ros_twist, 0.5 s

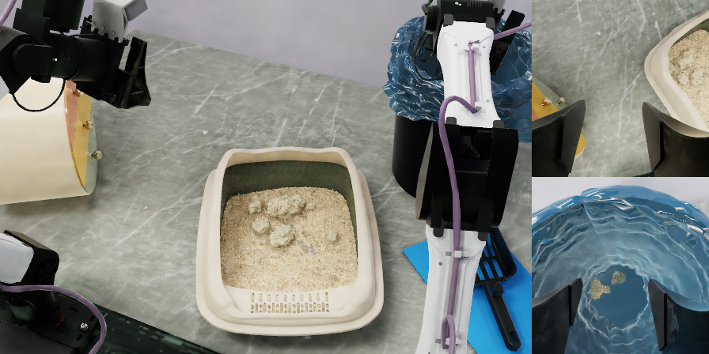R 586 -221 246, 79 -24 -56, -27 -96 2, 74. L 274 248 276, 78 -21 -59, -25 -97 1, 60. Camera -368 -250 903, 63 27 -73, 38 -92 -2

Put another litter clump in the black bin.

right_twist: {linear: {x: -0.102, y: 0.014, z: 0.196}, angular: {x: -0.08, y: -0.24, z: 0.00}}
right_gripper: {position: 0.075}
left_twist: {linear: {x: 0.000, y: 0.000, z: 0.000}, angular: {x: 0.00, y: 0.00, z: 0.00}}
left_gripper: {position: 0.060}
